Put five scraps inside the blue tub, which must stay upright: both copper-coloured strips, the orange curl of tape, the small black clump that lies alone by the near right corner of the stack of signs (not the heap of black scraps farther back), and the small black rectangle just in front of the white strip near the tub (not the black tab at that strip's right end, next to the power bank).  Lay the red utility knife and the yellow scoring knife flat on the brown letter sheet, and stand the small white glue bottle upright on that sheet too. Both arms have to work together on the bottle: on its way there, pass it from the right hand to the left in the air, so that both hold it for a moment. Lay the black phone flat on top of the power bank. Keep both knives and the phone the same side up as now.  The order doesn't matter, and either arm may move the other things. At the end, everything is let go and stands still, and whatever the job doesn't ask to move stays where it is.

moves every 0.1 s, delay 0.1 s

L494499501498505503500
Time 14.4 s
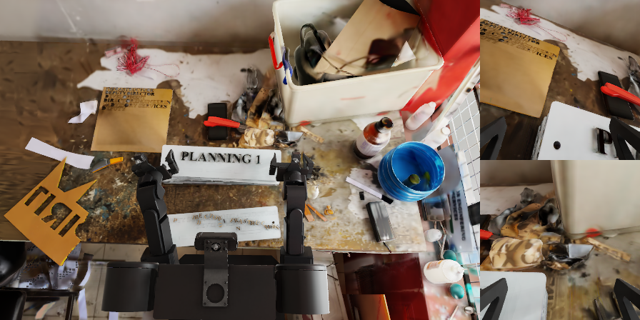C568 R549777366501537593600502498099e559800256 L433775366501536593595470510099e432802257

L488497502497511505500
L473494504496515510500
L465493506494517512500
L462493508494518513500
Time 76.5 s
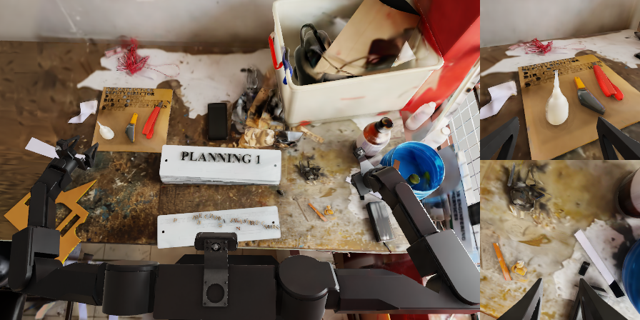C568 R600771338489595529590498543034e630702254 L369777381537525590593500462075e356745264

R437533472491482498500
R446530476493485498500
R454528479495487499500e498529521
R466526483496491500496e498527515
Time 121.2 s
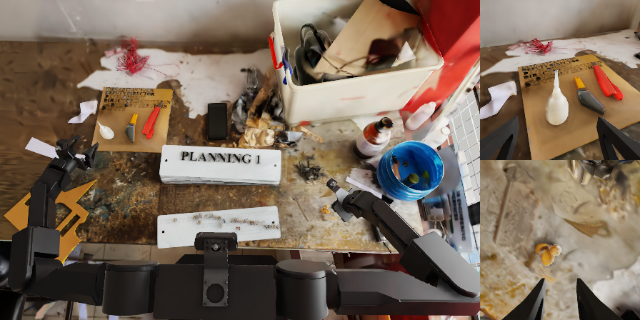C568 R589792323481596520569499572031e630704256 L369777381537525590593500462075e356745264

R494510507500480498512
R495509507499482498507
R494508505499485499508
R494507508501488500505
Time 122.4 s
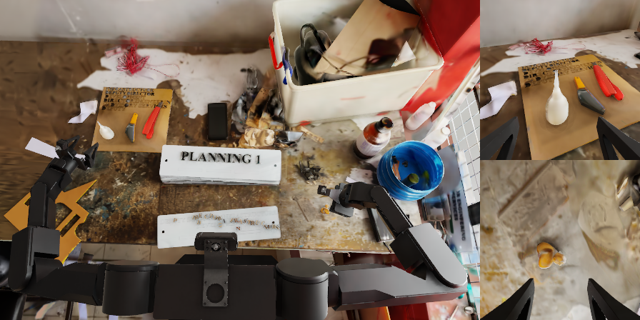C568 R587795325480598508531499595049e630716261 L369777381537525590593500462075e356745264

R495503502
R496503501
R498502500
hold
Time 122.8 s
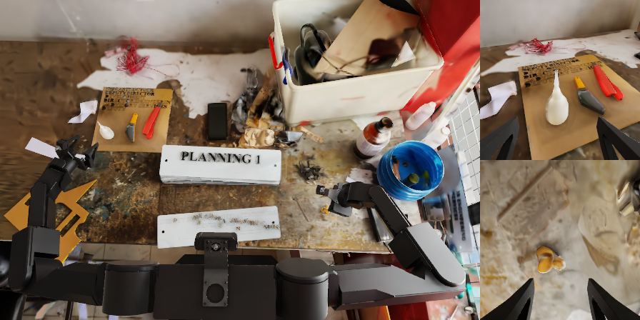C568 R586796325479598508530499595049e630718262 L369777381537525590593500462075e356745264

hold
R495506497499498500500
R491511495499497499500
R489514493498496500500
R489515490497496500500
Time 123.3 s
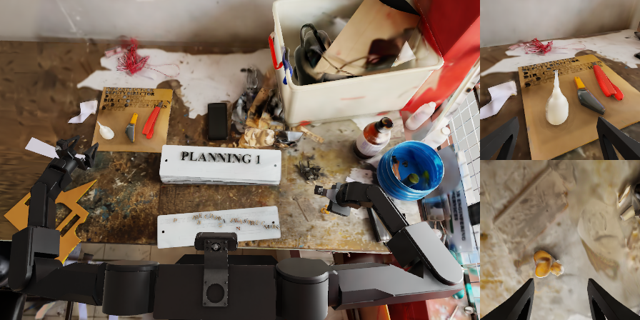C568 R585798326480598508528497596049e630719263 L369777381537525590593500462075e356745264

R493516491497498500500
R495516491497498501500
R497516491
R500517492
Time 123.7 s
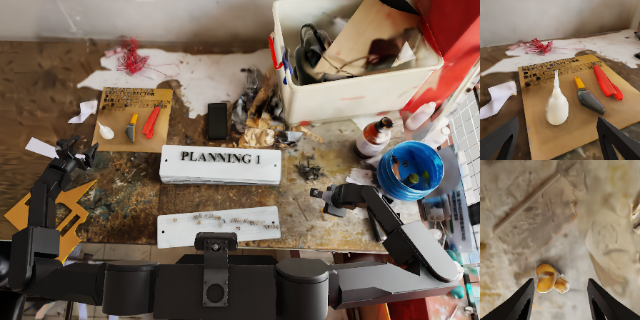C568 R583802325480598507525498597049e629722265 L369777381537525590593500462075e356745264

R500515492
R500513492
R501510493
R501508493
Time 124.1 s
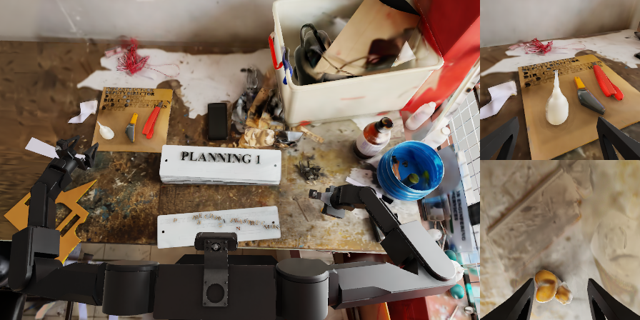C568 R582805325480598507525498597049e629724265 L369777381537525590593500462075e356745264

R500506493498501499460
R500506492498501500460
R498506491498499501465
R499508490497500500474
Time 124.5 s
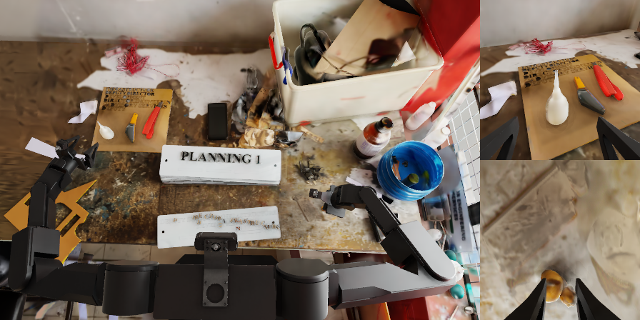C568 R583804326480598508525497597026e629724265 L369777381537525590593500462075e356745264

R499508490497500499475
R498508490497500500476
R498508490497500500476
R499508490497500500490
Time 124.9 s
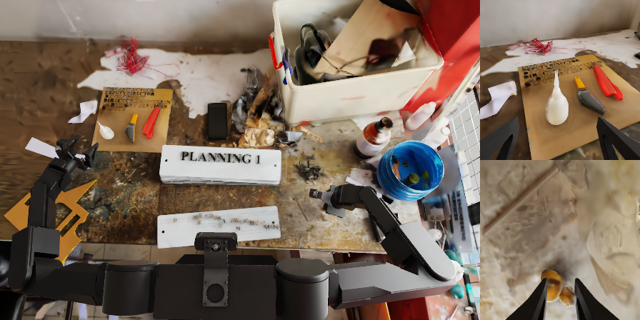C568 R583804326480598508525497597025e629724265 L369777381537525590593500462075e356745264

R498508490497500500490
R499508490497500500490
R498508490497500500490
R499508490497500500490
R498508490497500500490
R499508490497500500490
R499508490497500500490
R499508490497500500524
R499509490497500500524
R499508490497500500521
R499507491
R499503495
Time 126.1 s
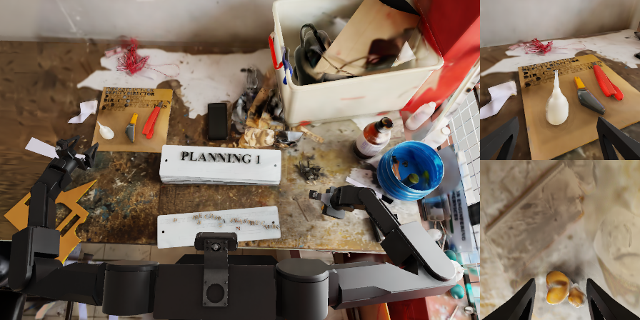C568 R583806325480598507525498597047e629724265 L369777381537525590593500462075e356745264

R499502497
hold
hold
hold
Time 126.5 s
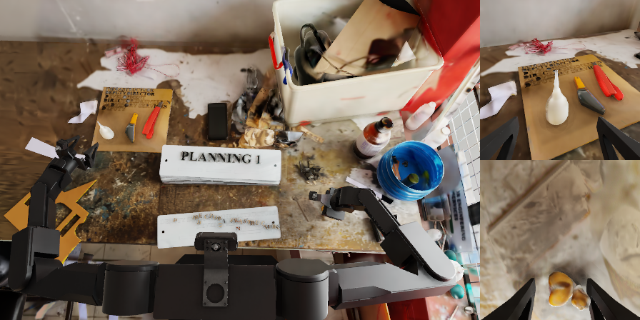C568 R583806323480598506525500597047e629724265 L369777381537525590593500462075e356745264

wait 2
R501498500
R502497501
R504497502
R506497503
R506498504500501500494
R507499506500501499494
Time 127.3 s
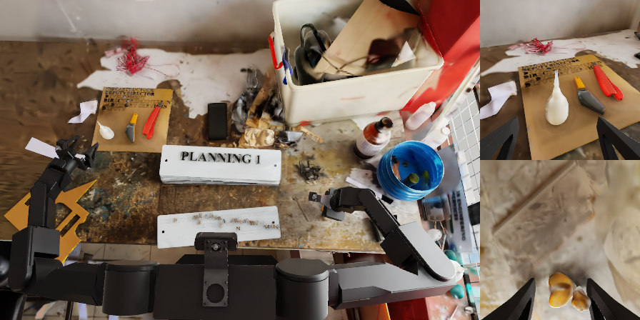C568 R582807323479598505524501597047e629724265 L369777381537525590593500462075e356745264

R506499506501501499493
R504499506
R504500505501501499495
R503500505
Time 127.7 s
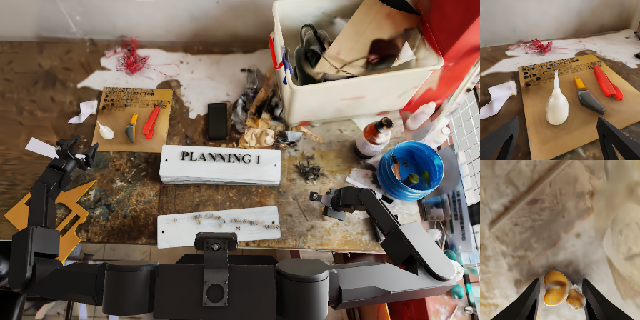C568 R583807323479598505525501597039e629724265 L369777381537525590593500462075e356745264

R503500504500501500494
R503500504
R503500503500501500495
R503500503500501500495
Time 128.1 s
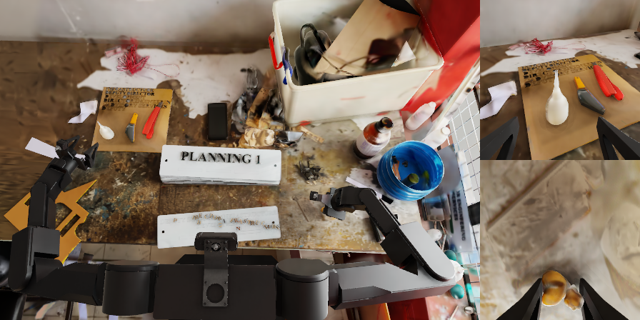C568 R583807323479598505525500597034e629725265 L369777381537525590593500462075e356745264

R503500503500501499493
R503500503
R502500503
R502500503
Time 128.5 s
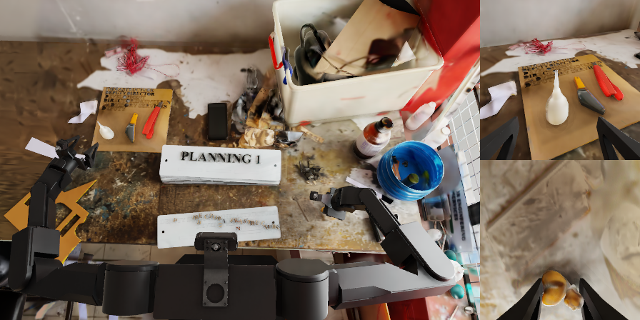C568 R583807323479598505525500597034e629725265 L369777381537525590593500462075e356745264

R502499503
R502500503500501500490
R503500502
R502500502
R503499503
R503499503
R503500502
R503500502
R503500502
R503500502
R503500502
R503500502
R503500502
R503500502
R502493501
R501486501
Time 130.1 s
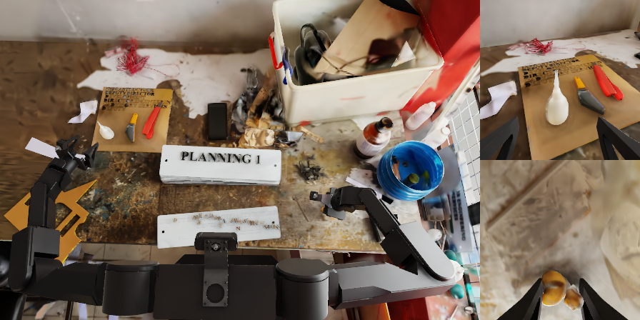C568 R583807323480598505525501597034e629725265 L369777381537525590593500462075e356745264

R500481502
R500478503
R500479502
R499482501503498500490
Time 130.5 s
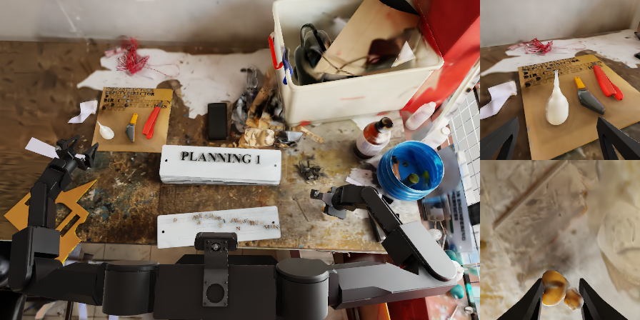C568 R584804323480598503527502596033e629723265 L369777381537525590593500462075e356745264

R498486502503498500490
R499488502
R499489503
R499489502
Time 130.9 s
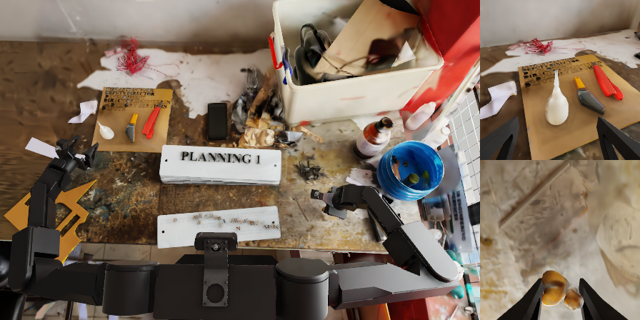C568 R583802323480598503526502597033e629722264 L369777381537525590593500462075e356745264

R499489502
R499490502
R500492503
R499496501
R500498500
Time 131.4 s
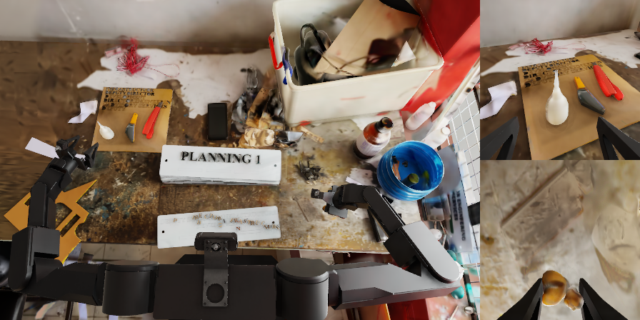C568 R583800324480598505525500597033e629721264 L369777381537525590593500462075e356745264

hold
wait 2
R509490504501506501490
R519481508502511502490
R535470514505517501490
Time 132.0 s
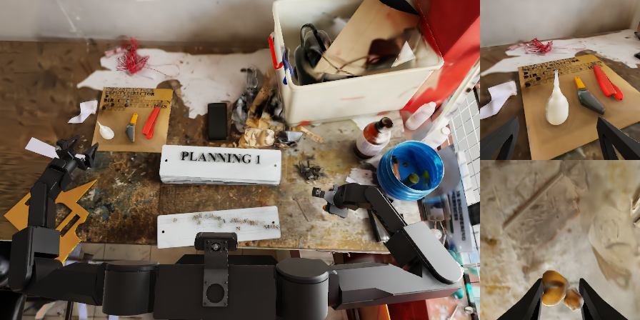C568 R584797324478597507530500596033e630718262 L369777381537525590593500462075e356745264

R542464518506522502490
R550462519506524501490
R552462520506525501490
R551462520506525501490
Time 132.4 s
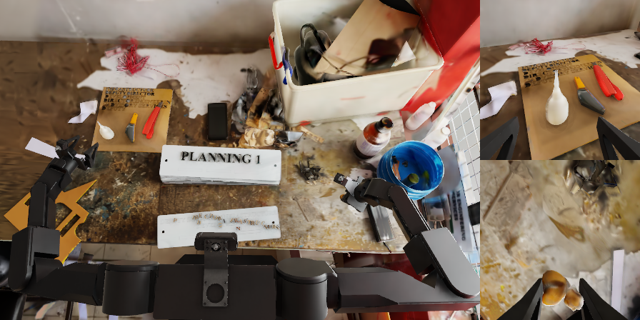C568 R598783330477595520556496583033e630705255 L369777381537525590593500462075e356745264

R552462520506525501490
R556467522506525502490
R560473523506525502490
R564484524506526502490
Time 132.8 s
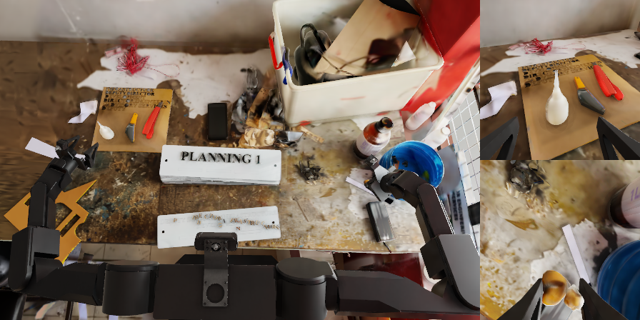C568 R615768338482592535580493560033e629697250 L369777381537525590593500462075e356745264

R566490524506525502490
R565497524506524503490
R560503527506523504490
R550511525505519505490
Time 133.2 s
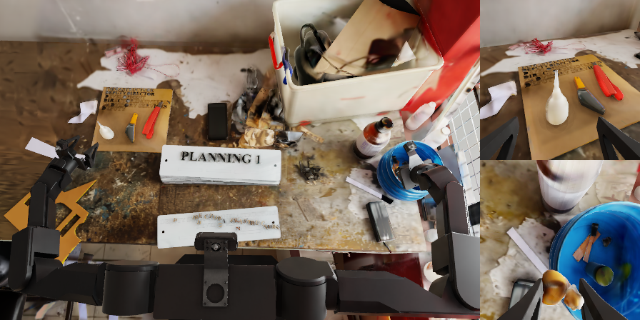C568 R640762346494588546595490530033e630699251 L369777381537525590593500462075e356745264

R545512524505517504490
R534521520502512502490
R522529520502508502490
R510537518500504502490
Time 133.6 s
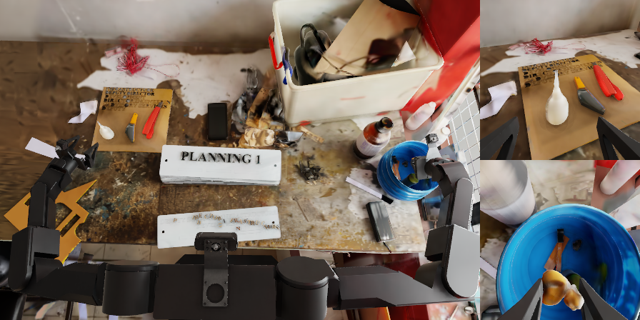C568 R655766354501585552599492512033e630711258 L369777381537525590593500462075e356745264

R505539516
R504537516e494531522
R504538514e493530523
R502539516500502503490
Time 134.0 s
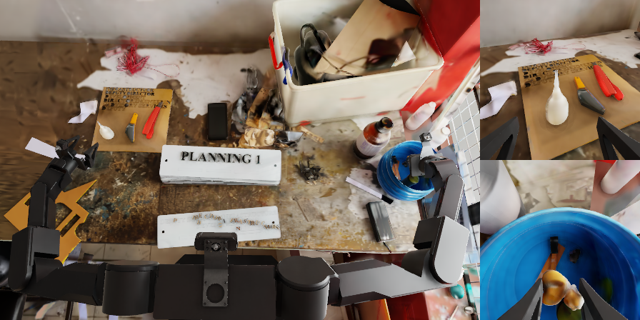C568 R657776360502585552599491511033e629720265 L369777381537525590593500462075e356745264

R503540513498502501490
R504535512498503501490
R502533510
R502529508
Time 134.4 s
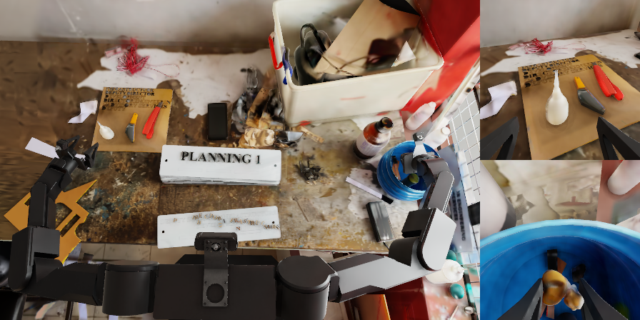C568 R658788367501585553599493510033e626728274 L369777381537525590593500462075e356745264

R501525506
R500520503
R500517502
R499514501
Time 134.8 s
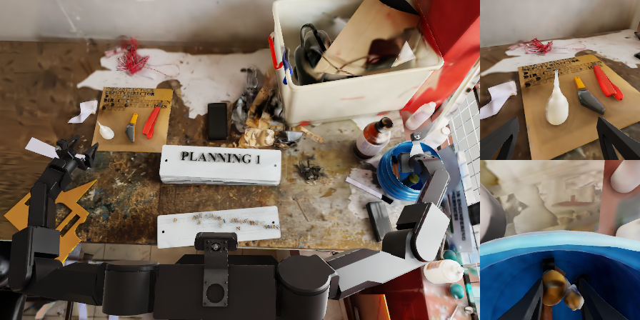C568 R658794369501585553599493509033e624731279 L369777381537525590593500462075e356745264

R498512501
R497511500498500501514
R497510500498500500514
R497510501498500500511
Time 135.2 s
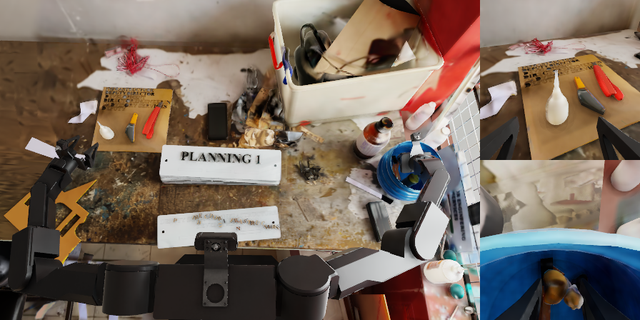C568 R659794369501585553599494509040e624731280 L369777381537525590593500462075e356745264

R495510501
R496508501
R499504500
R502502498
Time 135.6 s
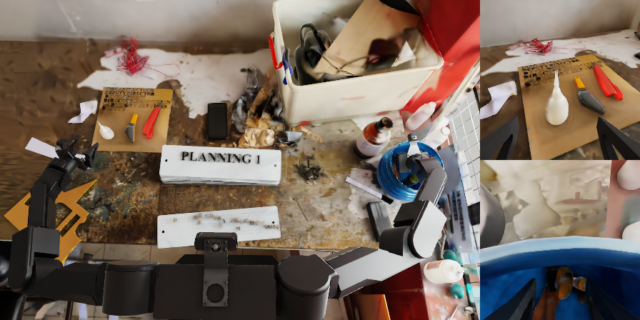C568 R658796370500585552599494509046e623732281 L369777381537525590593500462075e356745264

R501501499
hold
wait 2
R500487493
R499474487
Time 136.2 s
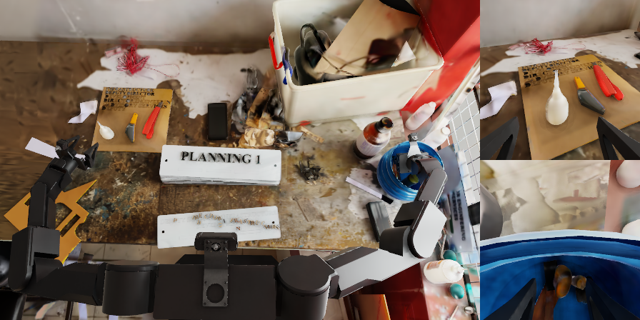C568 R658797369501586551599494508046e624731280 L369777381537525590593500462075e356745264

R497454479
R501443470
R498441470501498498500
R493446474501497498500
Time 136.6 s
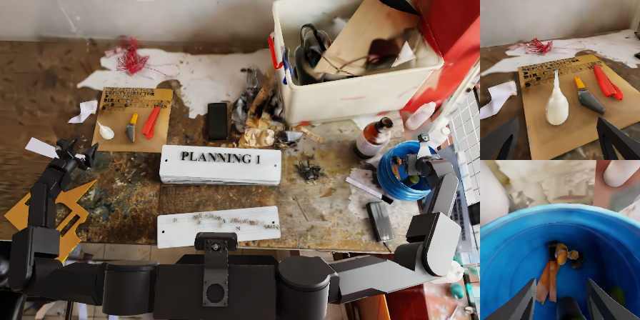C568 R658780361501586552600495506046e628724268 L369777381537525590593500462075e356745264

R481460480499494499500
R472469482497492499500
R454483488495488500500
R442492491492485500500
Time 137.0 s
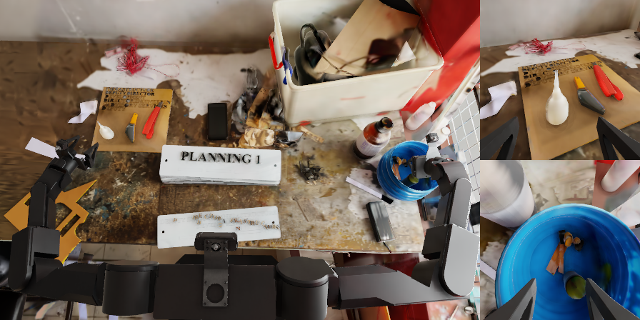C568 R652765354499586550599495511046e630712257 L369777381537525590593500462075e356745264

R431499496492484501500
R427500497493484501500
R425501501495486502500
R425502506498489503500e499521509
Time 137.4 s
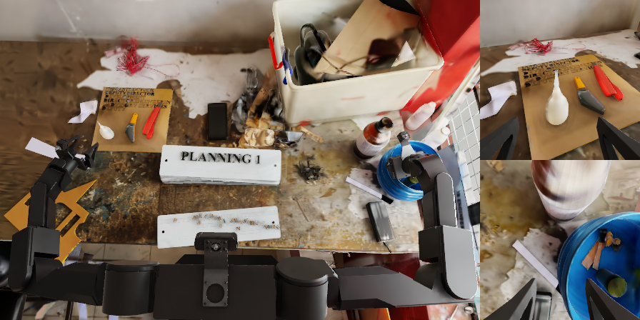C568 R631765352492592539596497527046e630711257 L369777381537525590593500462075e356745264

R422503514502492504500
R423505516505495503500
R426508514505497503500
R426506515505498503500
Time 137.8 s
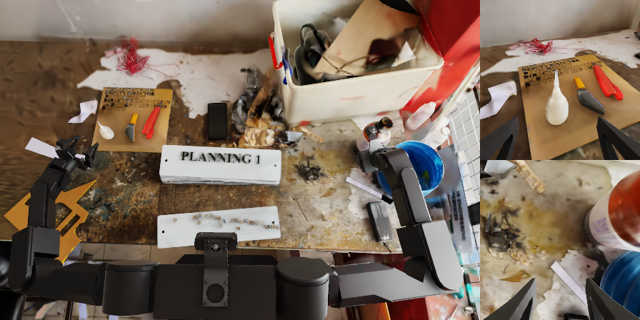C568 R606766359489590541596499529046e629721262 L369777381537525590593500462075e356745264

R426503517506498503500
R425502518507498504500
R427503516506498503500
R428503516506498503500
